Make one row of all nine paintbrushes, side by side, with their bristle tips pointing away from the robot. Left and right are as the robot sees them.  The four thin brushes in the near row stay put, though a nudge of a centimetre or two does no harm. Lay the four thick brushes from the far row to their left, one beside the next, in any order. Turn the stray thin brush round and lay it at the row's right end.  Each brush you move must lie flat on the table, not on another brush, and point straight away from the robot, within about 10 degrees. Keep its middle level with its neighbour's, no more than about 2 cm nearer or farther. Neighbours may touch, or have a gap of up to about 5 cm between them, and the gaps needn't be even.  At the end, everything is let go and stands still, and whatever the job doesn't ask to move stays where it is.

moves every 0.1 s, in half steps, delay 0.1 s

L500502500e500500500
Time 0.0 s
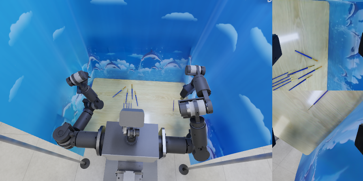C558 R605740387502600501580498560086e587648322 L415743417504584554504446584086e441736366

R500500504 L502506504496500500500e502500500
R500500504 L500512508492500500500e500496500
L499516510490498501500e500496500
L497520512486498501500e500494502
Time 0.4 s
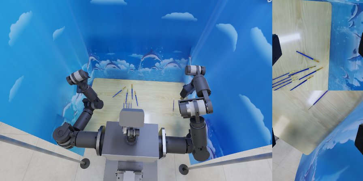C558 R605740387502600501580498560086e587648322 L414744417504586551503449586086e441735366

L495526514484498501500e500492502
L495530514482496503500e500492502
L495534516480498505500e498490502
L495538516478500505500e498486504
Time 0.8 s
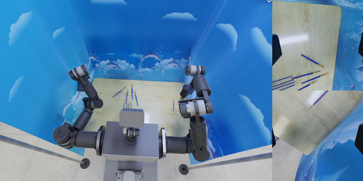C558 R605740387502600501580498560086e587648322 L411750420501592540501460592086e440733367

L495540516476500505500e496484504
L497542516476500507500e496484504
L501544516474502509500e496484504
L503546516474506509500e494482504
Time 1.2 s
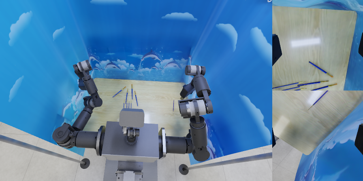C558 R605740387502600501580498560086e587648322 L409758423495597522501478597086e439730368

L505548516477510511500e494484504
L511546517479512511500e496484504
L517546517479514513500e494482504
L521546517483518513500e494482504
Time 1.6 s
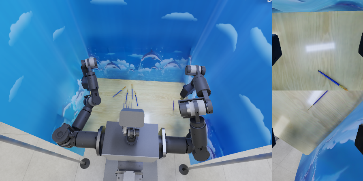C558 R605740387502600501580498560086e587648322 L409768427487599505509496600086e437726369

L527544519485522513500e496482502
L535542520487524513500e492480504
L543540520489526511500e492482504
L551538519490530509500e492482504
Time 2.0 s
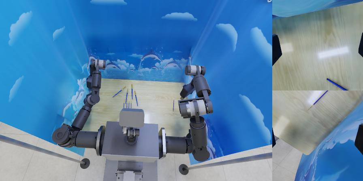C558 R605740387502600501580498560086e587648322 L414777431477597497524509597086e436722370

L557534519494532508500e494482502
L565532517498532506500e496484502
L573528514498536504500e494484502
L581524512500536504500e488480505
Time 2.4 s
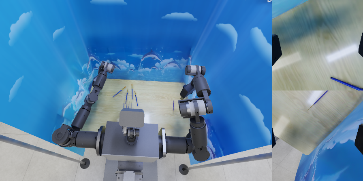C558 R605740387502600501580498560086e587648322 L426783435471596500545514588086e434718371

L585520509504536502500e494482502
L589516507504536498500e496478502
L588512499504534496500e502482500
L590508495506532496500e494486500
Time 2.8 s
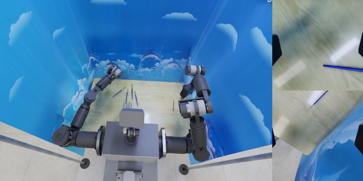C558 R605740387502600501580498560086e587648322 L442786438471595510566512574086e432715371

L588504493506532496500e496490500
L583502488506530494500e494490500
L577500484506526494500e490490503
L567498484506522494500e496492500
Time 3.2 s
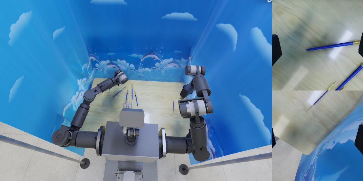C558 R605740387502600501580498560086e587648322 L459786437478595521581506558086e431712371

L559498483504520494500e496494500
L549500483502516496500e500496500
L537500486502512496500e502498500
L525502489502508498500e498500500
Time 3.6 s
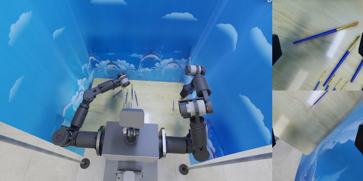C558 R605740387502600501580498560086e587648322 L469785435484595527588501548086e430711372

L514504491e502502500
L508504494
L508506494
L508506494
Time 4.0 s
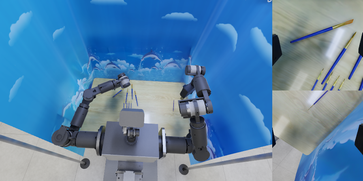C558 R605740387502600501580498560086e587648322 L471785435485595528589500546086e430710372

L508506492
L506504496
hold
hold
hold
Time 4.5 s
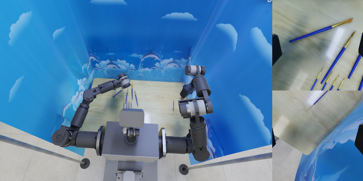C558 R605740387502600501580498560086e587648322 L472785434485595528589500546086e430711372

hold
L514502497500502500460
L528506495502502500460
L558514491512514501462
L582518490520526505475
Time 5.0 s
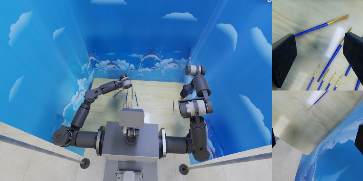C558 R605740387502600501580498560086e587648322 L475785434486595529590500545050e432711371

L592524491530538506492
L598530491538548504500
L576534494532542502500
L554536499526534501500
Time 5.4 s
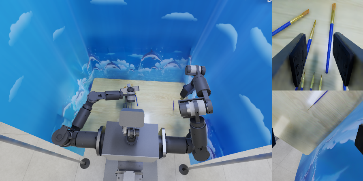C558 R605740387502600501580498560086e587648322 L497792431496584555599496514027e437714369

L530534504514518499500
L510528505
L502516502
L500504500
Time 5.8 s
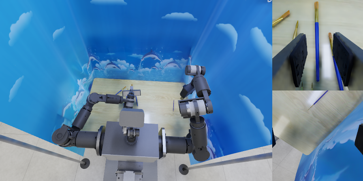C558 R605740387502600501580498560086e587648322 L502798432502579562600495503027e437717369

hold
hold
L500512502
L500524504
L500546508
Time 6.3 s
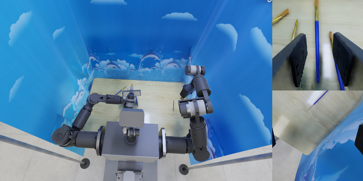C558 R605740387502600501580498560086e587648322 L502800433502579562600495503027e438719369

L501566512500498500500
L501560510
L500546506
L502528504
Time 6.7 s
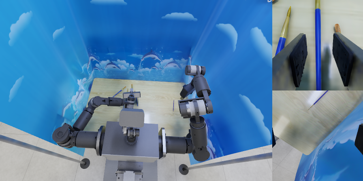C558 R605740387502600501580498560086e587648322 L502812435502578562600495504027e441727367

L500516504e500524494
L500510502e498522496
L500508500
L500502500500500500474
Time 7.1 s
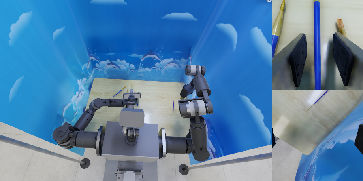C558 R605740387502600501580498560086e587648322 L502815436502578562600495504027e441731366

L500500500500500500474
L500500500500500500495
L500500500500500500495
L500500500500500500495
